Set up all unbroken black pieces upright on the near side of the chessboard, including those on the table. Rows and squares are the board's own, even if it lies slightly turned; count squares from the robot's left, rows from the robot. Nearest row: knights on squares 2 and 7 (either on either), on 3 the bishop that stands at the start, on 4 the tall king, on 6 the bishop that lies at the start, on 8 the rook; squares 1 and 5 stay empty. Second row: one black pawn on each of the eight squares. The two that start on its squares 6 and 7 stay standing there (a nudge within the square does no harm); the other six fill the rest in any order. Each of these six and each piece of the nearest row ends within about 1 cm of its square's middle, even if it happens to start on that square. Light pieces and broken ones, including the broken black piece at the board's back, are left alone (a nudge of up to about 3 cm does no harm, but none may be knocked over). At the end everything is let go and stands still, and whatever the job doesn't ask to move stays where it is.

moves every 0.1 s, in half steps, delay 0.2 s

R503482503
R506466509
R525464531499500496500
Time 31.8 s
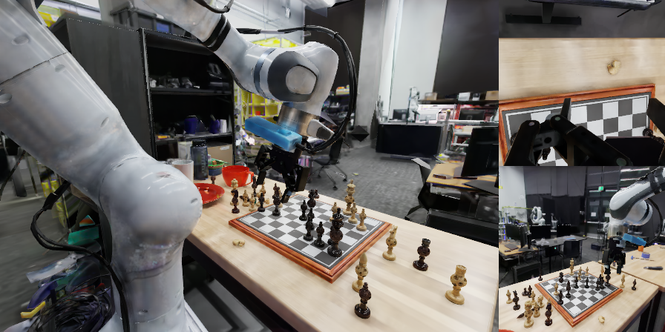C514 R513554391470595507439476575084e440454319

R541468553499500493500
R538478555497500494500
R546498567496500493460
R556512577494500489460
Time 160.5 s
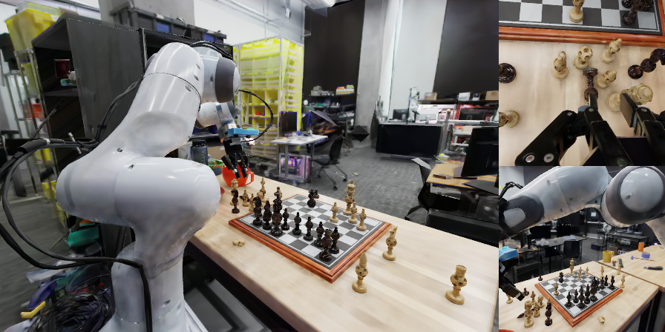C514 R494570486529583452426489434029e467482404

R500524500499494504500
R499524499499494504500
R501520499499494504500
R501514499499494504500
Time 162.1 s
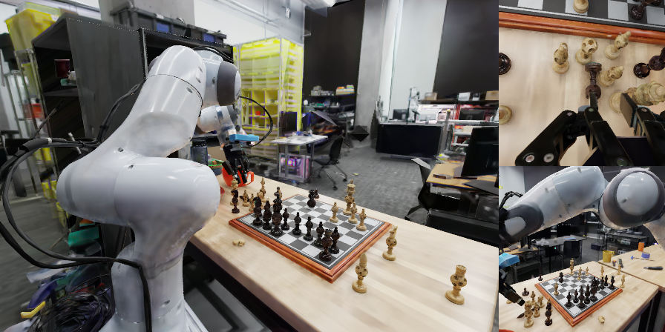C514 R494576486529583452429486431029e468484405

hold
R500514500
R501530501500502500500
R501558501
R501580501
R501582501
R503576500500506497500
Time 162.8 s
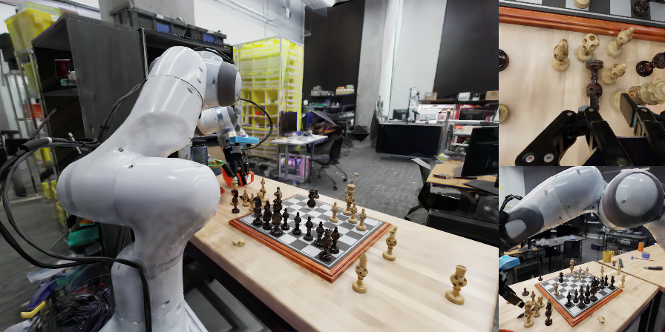C514 R493580486529583453429485431029e469484405

R503554503501506496500
R503534503501506496500
R504518504501506496500
R503510503501506496500
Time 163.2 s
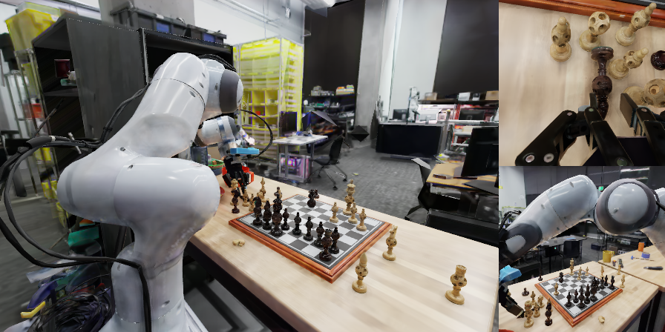C514 R493590486528583452430484431029e469488408

R504508504501506496500
R504510504501506496500
R503510503501506496500
R503510503501506496500
R503508503501506496494
R503508503501506496494
R503508503501506496492
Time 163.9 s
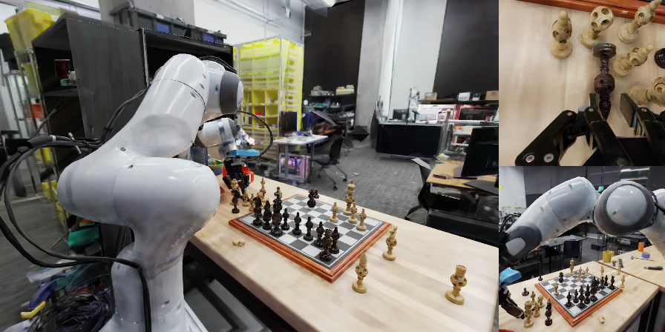C514 R493591486528583452430484430028e470488408

R503508503501504496500
R500506503500504497478
R500504503500502497481
R499500504500500497484
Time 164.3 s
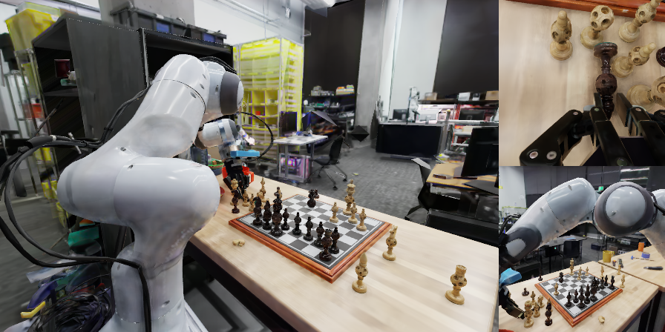C514 R494592486528583452428485432018e470489408

R499498504499500499486
R499476504500500500486
R499452504500500500486
R500410500
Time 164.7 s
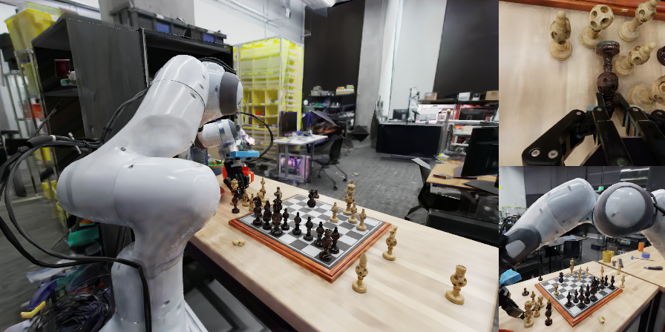C514 R494593486529583452428486432015e469489408

R500372494
R503346489499498507490
R506338486500494517490
R514366483504492533490
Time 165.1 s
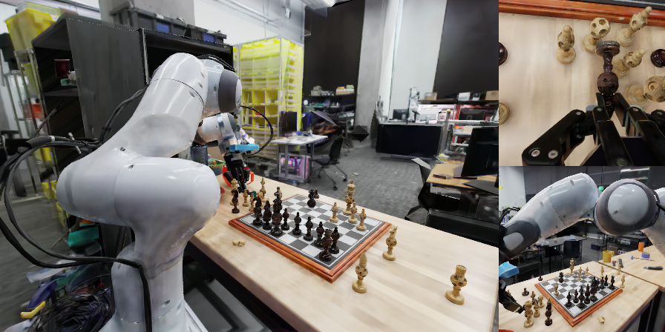C514 R494584488530583454427489433015e469487407

R520400480508490545490
R530432479511490554490
R535452479514488557490
R534464483518486558490
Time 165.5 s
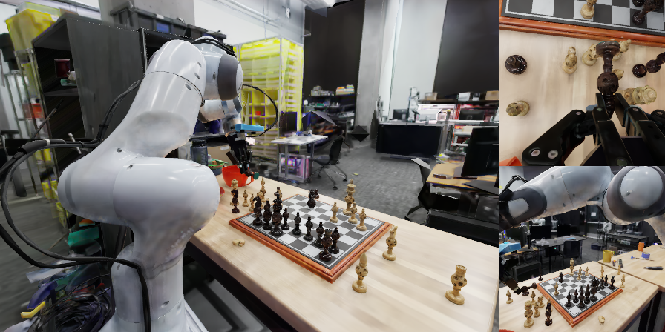C514 R497565489522588458430484430015e471480402

R533470487522484557490
R531474489524484555490
R530474487525482554490
R530476490527482552490
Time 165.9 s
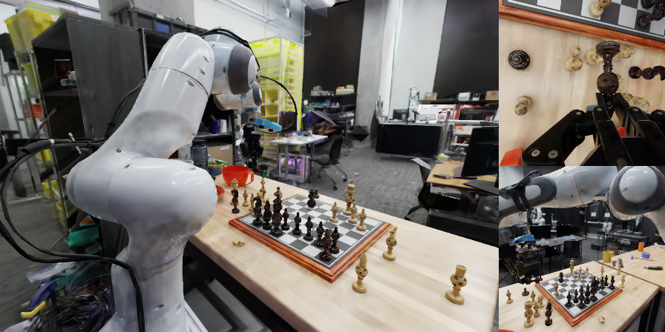C514 R505560488500594466439473426015e479477397

R531478492528482554490
R531478495529484553490
R534478497532484553490
R534480503534484551490
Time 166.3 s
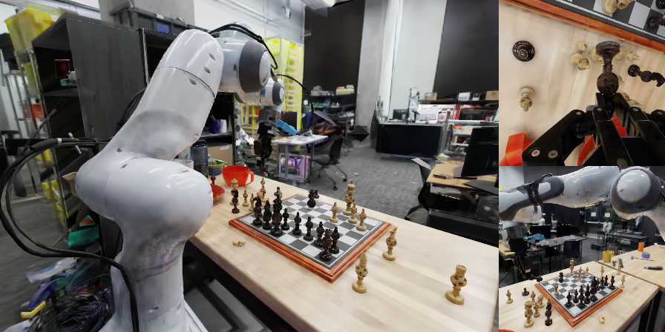C514 R512558487479595476450468419015e486476393

R535484507534484551490
R537490512536484551490
R537492509535484553490
R534500509538484553490
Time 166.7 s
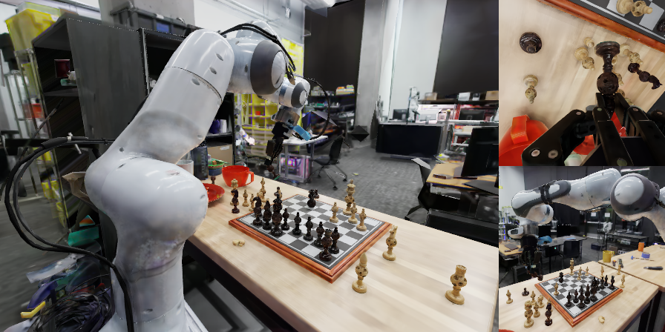C514 R520557486460591488461471413015e494478389

R531504509538484553490
R521514510539484551490
R513520510539486551490
R501526510542486551490
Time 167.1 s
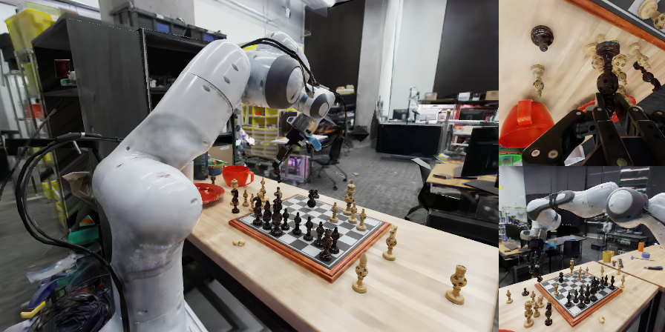C514 R527560486441581499471477407015e504485388

R494526508544488550490
R491510508535490538490
R491502506528492531490
R491494506524492524490
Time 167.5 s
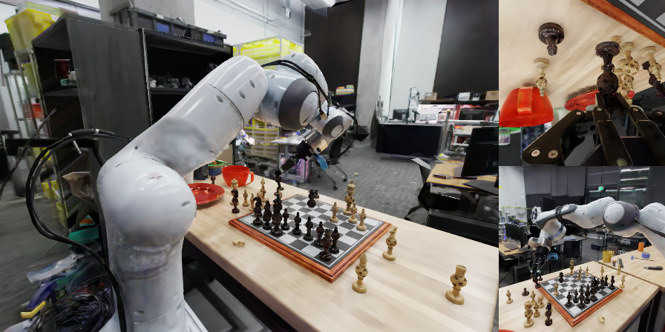C514 R529568487426566508478487403015e512494388

R490490507523492520490
R491488506521494519490
R493488501520494517490
R496488501520494517490
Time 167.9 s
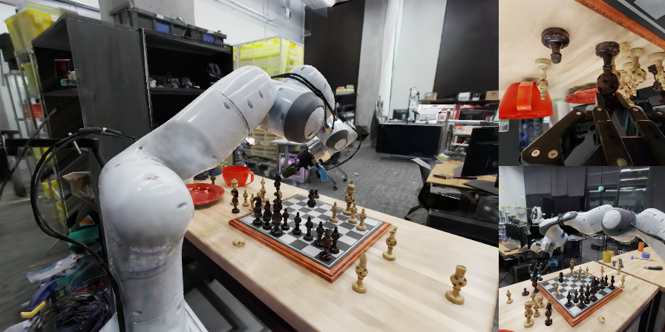C514 R528573487420559511480492402015e515499387

R496488501520496517490
R496488501520496517490
R496482501517496514490
R499476501515496513490
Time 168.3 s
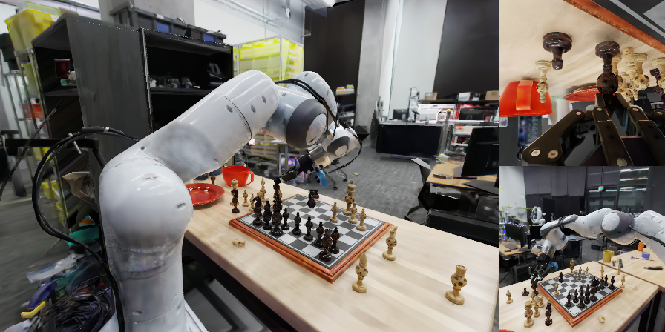C514 R528576488418555513481495402014e517502387

R497470503513496510490
R497466503513496510490
R496466501513496510490
R496468499511496509490
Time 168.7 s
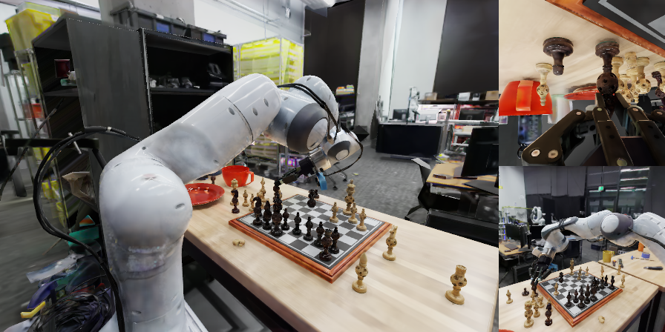C514 R528577488417554514481496402014e518504387

R499474499510496507490
R500484497506498506490
R500492500
hold
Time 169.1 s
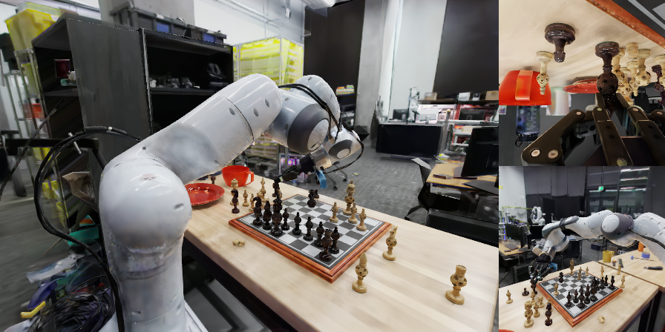C514 R528574488415550515483500402014e518504387

R499504501
R497504500
R499502501
hold
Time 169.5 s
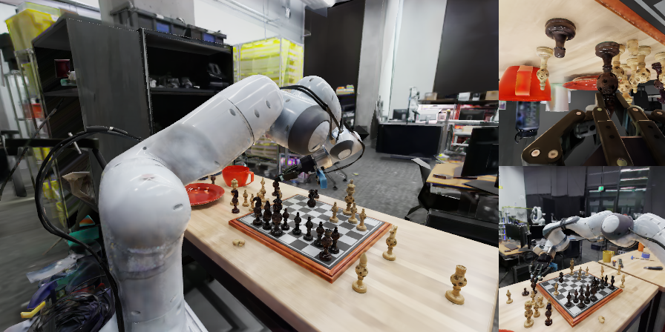C514 R528573488414549515483501401014e518504387

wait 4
R497514500
R496528501
R497532500
R499534499
R503526500
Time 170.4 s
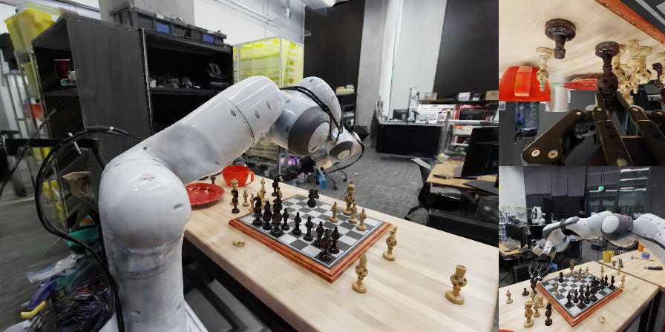C514 R527574488414548515483500401014e519505387

R504520501
R506514503501502493490
R507512501501502493490
R507514501501502493490
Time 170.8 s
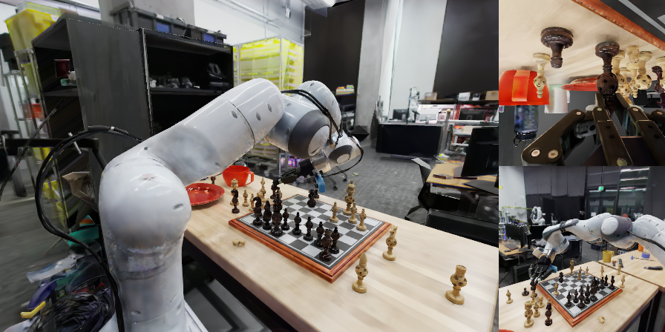C514 R526576487413547514483499401014e519506387

R507514501501500493490
R504514499500500494514
R503516500500500494513
R503514500500500494513
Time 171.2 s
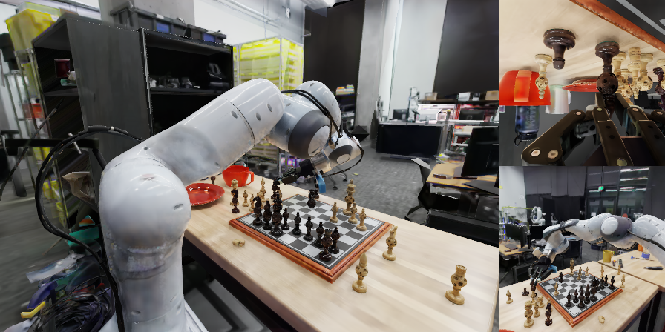C514 R527577488413548515483500401014e519506387

R503514500500500494505
R503492500
R504470499
R503456497487506490500
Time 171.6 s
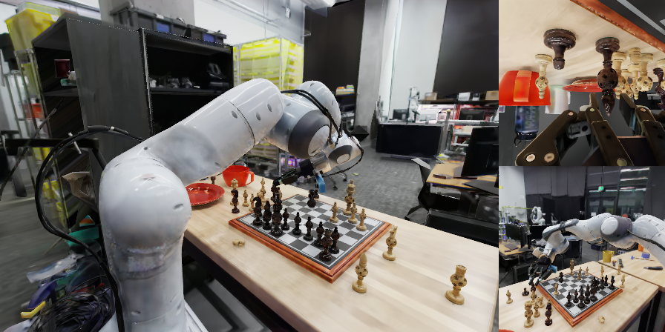C514 R527577488413548515483501401027e519506387

R503446497476512484500
R500450494463520477500
R497462491456524473500
R496476487454528470500
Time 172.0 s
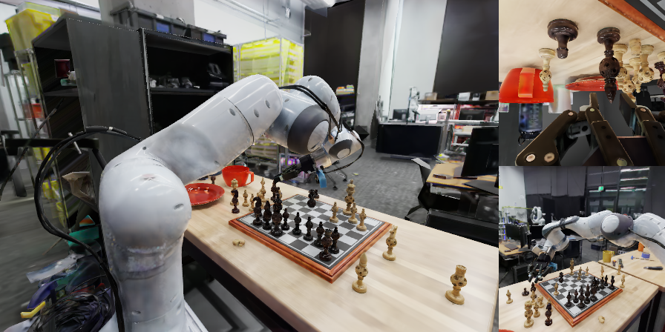C514 R528572489415551516480497402027e517503387

R494484483452530469500
R497488480455532469505
R497488477455532469505
R497486477456534470500
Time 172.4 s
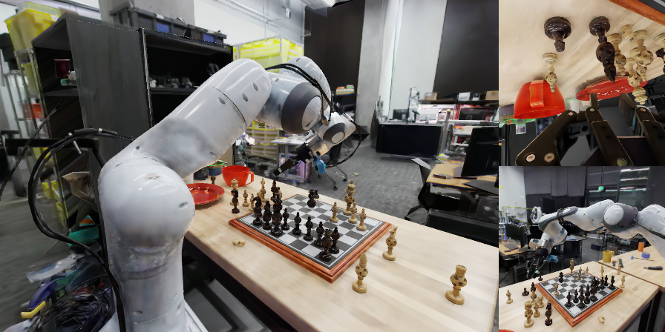C514 R528567491424563515467482407028e512494387

R497486477458536469500
R497486477459540467500
R497486477462540467500
R497486477463542469500
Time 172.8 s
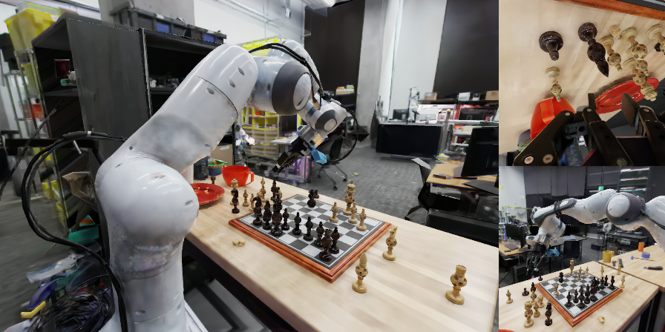C514 R528564491435575512451471418033e506486387

R497486477465542467500
R496488476466544469500
R494490477468544467500
R493500479471546467500
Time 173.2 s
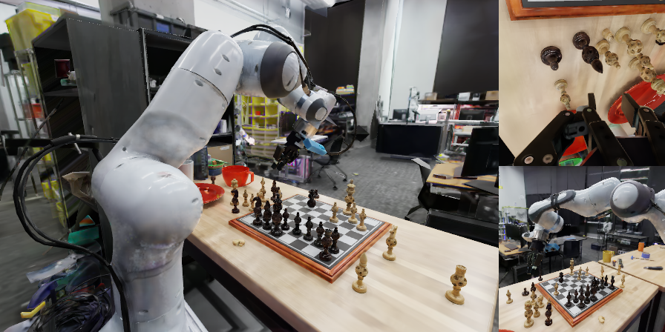C514 R528562491449585510433467433033e499478386

R493510479472546466500
R494518477475548466500
R497522477476548467500
R499524476479548467500
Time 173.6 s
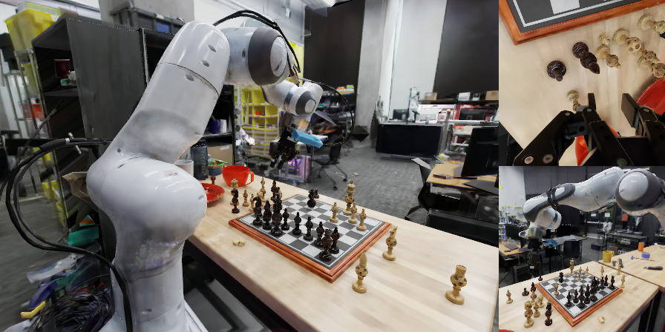C514 R527561491463593507417471453033e492473385

R502522476480548466500
R500522477483548466500
R500520477486550466500
R499520479489544469500
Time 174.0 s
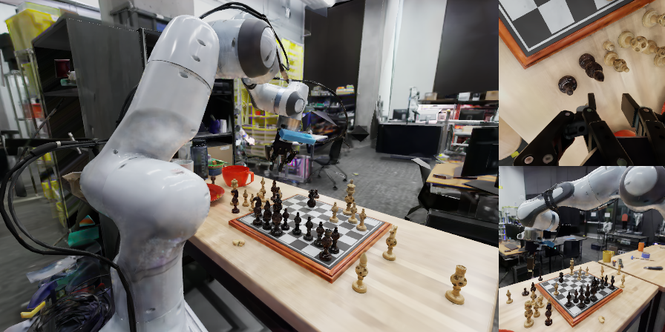C514 R527565490479598504405480475033e487470385

R499520479490538473500
R500520480493534476500
R502518482494528480500
R502512482497520486500
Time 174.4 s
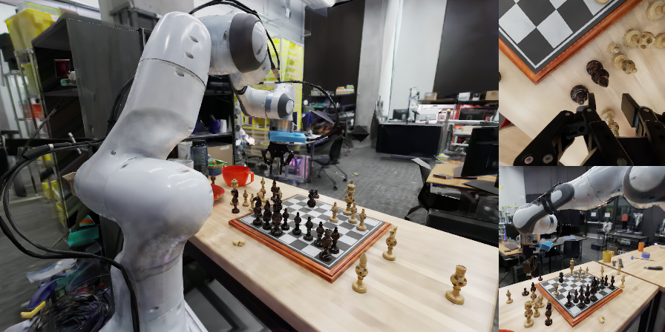C514 R527568490493600501400493494033e483468385

R500506483499514490500
R500500483499510493500
R500498483499508493500
R499498484500506494500
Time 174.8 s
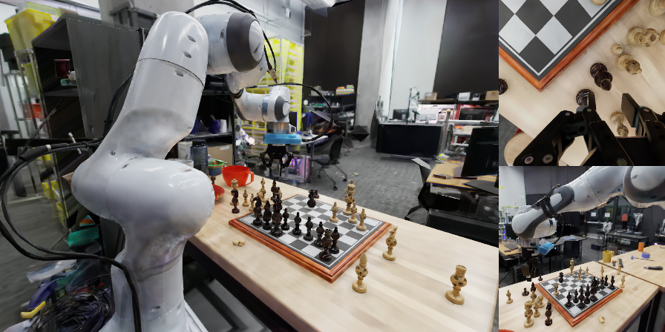C514 R528570490498600500400498502033e481468386

R499500484500506494500
R497500486
R497500489
R497500494
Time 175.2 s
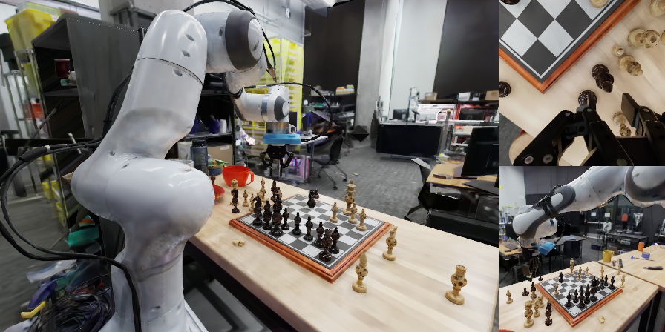C514 R528569489499600500400499504033e481467385

hold
hold
hold
R503500503
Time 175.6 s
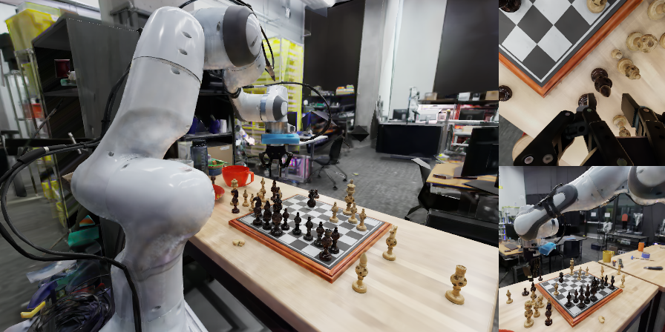C514 R527569488501600500400501505033e480466384

R503500503
R501500504
R501500504
R501500504
R501500504
R501500504
R496518504
R493536504
R493550504
R494560503
R497552500
R500540500
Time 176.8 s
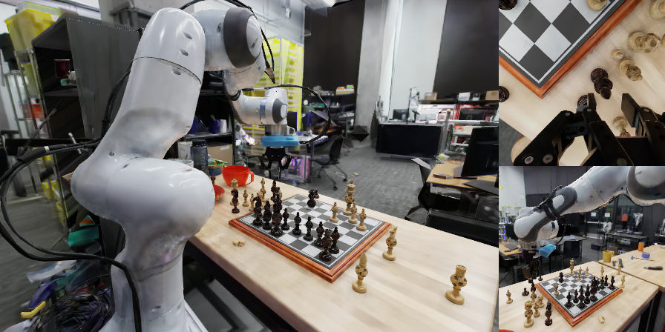C514 R527573488501600500400501505033e480467384

R500524500
R499512499
R499506499
R500506497
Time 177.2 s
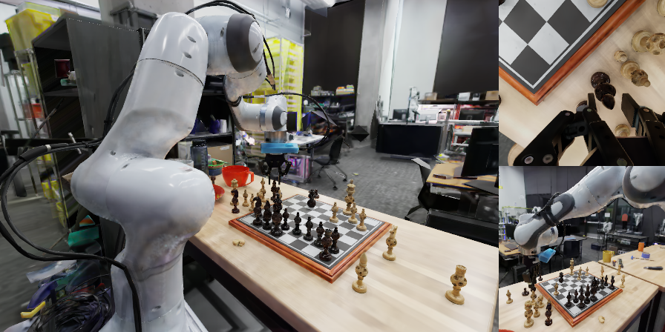C514 R527578488500600500400500505033e481468386

R500506497500500500490
R500506497499500501490
R500506497499500501470
R499506499500500500478
R499482499500500500481
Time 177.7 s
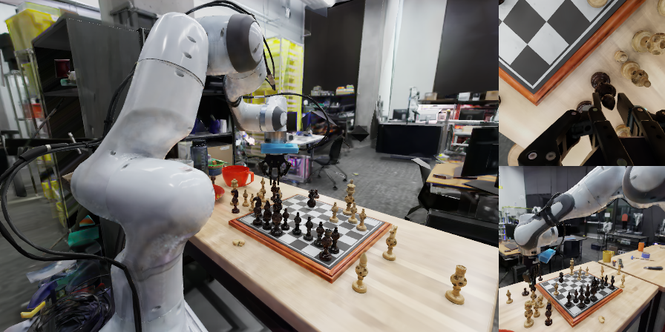C514 R527578488500600500400500505021e481468386

R499458499500500500486
R499416499500500500486
R499376499499500501486
R499360479
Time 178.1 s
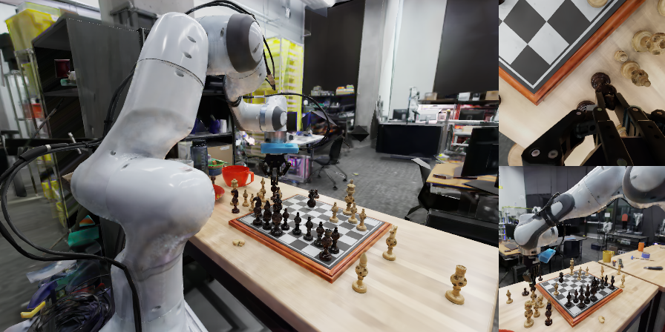C514 R527577488501600501400501505014e481468386

R496358462496502501490
R498392432497504503490
R499424411497506503490
R499454400496506504490
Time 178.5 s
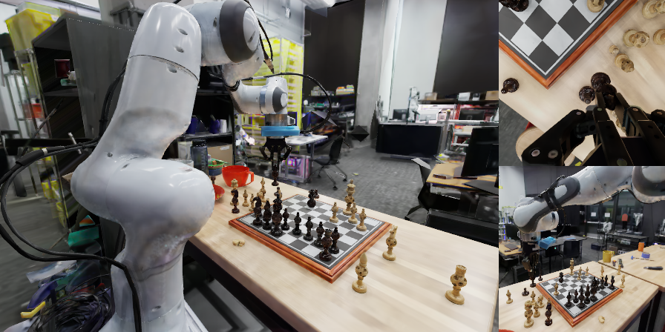C514 R527560487502600501400502505014e478464381

R495476387496506504490
R491486383497506506490
R489490381499506504490
R491490383501506504490
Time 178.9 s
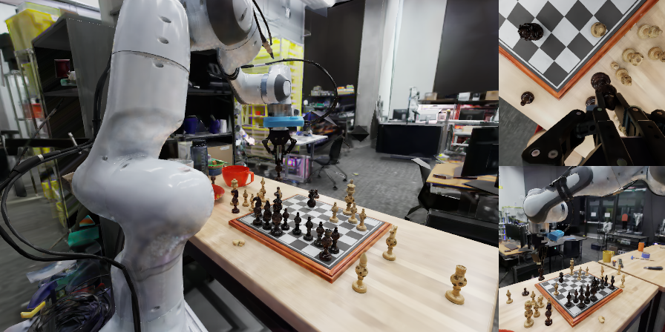C514 R530553476502600500400502510014e475458372

R491490385503506503490
R492490387504504504490
R492490390504504504490
R494490391506504503490
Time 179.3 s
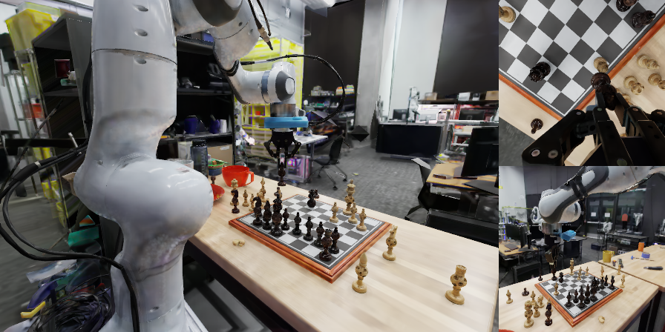C514 R531553460502600498401502515014e471454362

R492490392506504503490
R492492392506504503490
R492492392506504503490
R495492395507502501490
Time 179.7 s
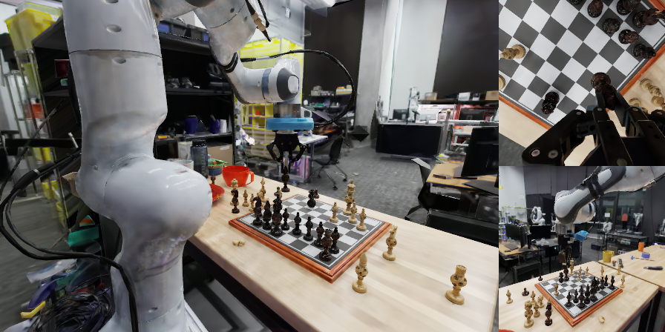C514 R532553445501600497402502519014e467451352

R495490395507502501490
R495490395506502500490
R498490395506504500490
R498490395506504500490
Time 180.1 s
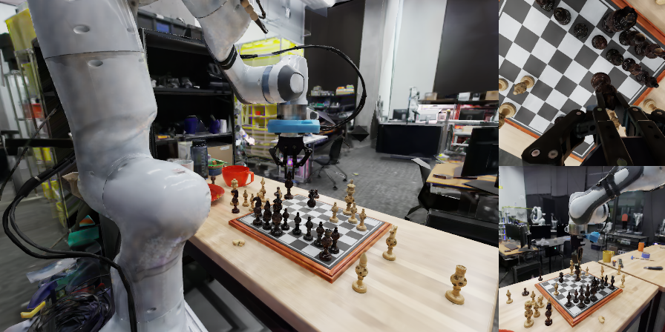C514 R532554430500600497403501523014e462449343

R501492395
R501492395504502499490
R501498398503502497490
R501502407503502497490
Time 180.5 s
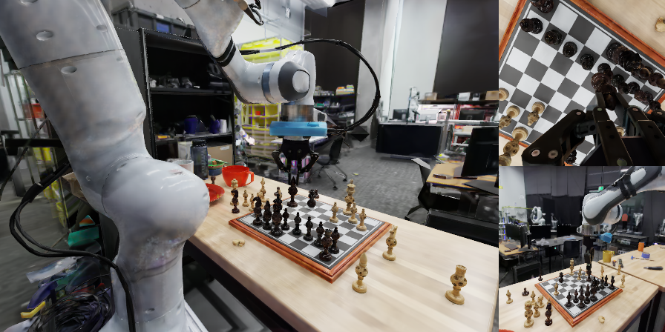C514 R533554415499600498404500528014e456449334

R501504418
R500502435506500497490
R502510456
R500514472
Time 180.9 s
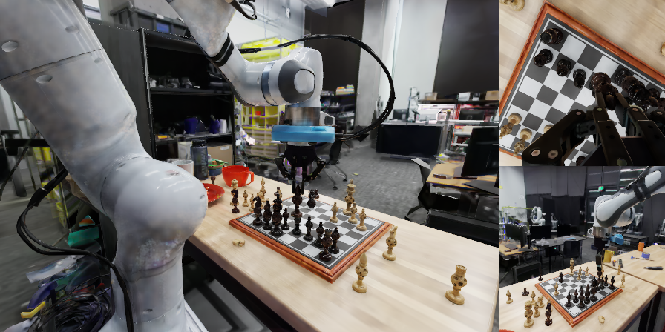C514 R533556402499600498405500531014e451450327

R500518483
R501518487
R504514490
R507512490
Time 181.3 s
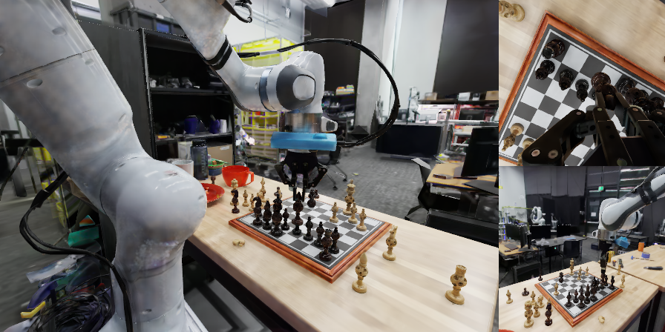C514 R533559398500600499405500532014e449451324

R509512489
R510512490
R510508490
R510504493
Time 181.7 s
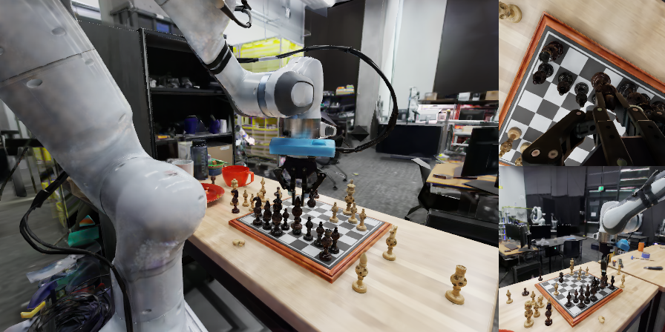C514 R532562397500600500405500532014e449451324

R510500496
R511498497
R511496497
R511496497
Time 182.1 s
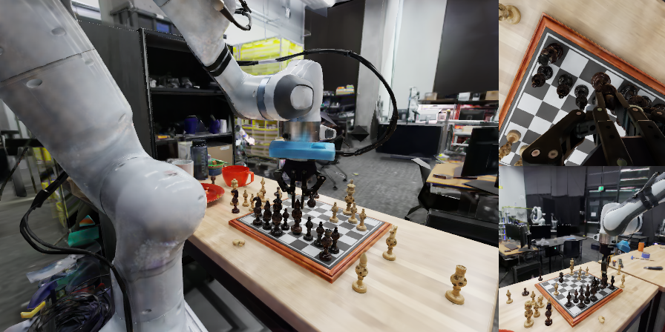C514 R532563397500600500405500532014e449451324

R510496496
R507496499
R504496501
R503496503
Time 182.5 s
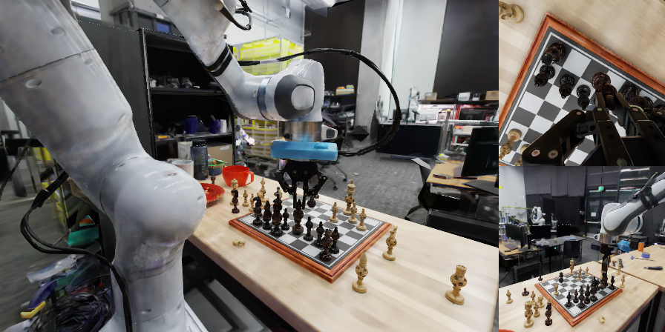C514 R533563396501600500405500530014e449451324

R501498504
R501498504
hold
hold
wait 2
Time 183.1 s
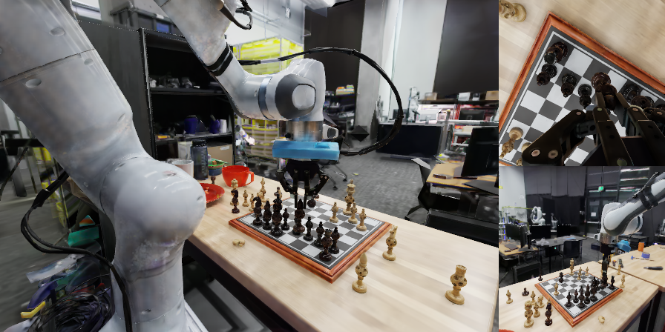C514 R534563396501600500405501530014e449451325

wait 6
R497520500
R499542501
R499556501
R499564501
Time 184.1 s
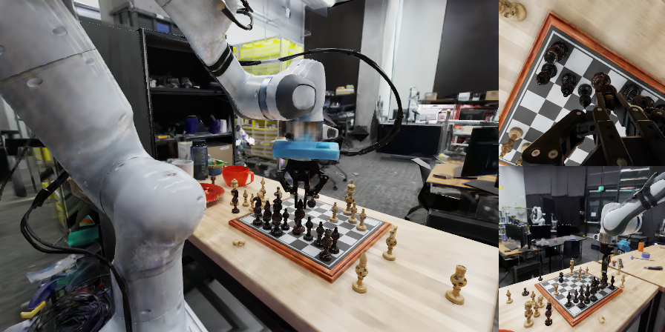C514 R534563396501600500405501530014e450451326

R497554500
R499540499
R499524499
R497512497
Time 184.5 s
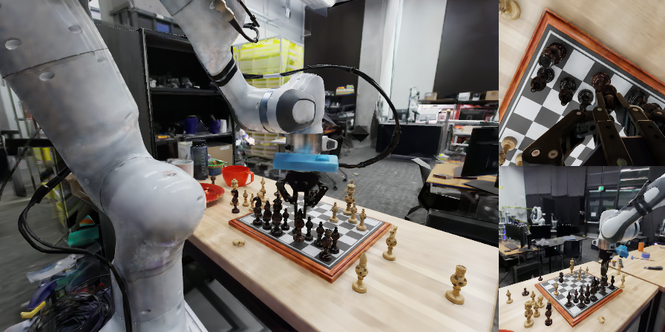C514 R534571397500600499404501530014e453450329

R497508497
R496506499
R496508499
R496508499
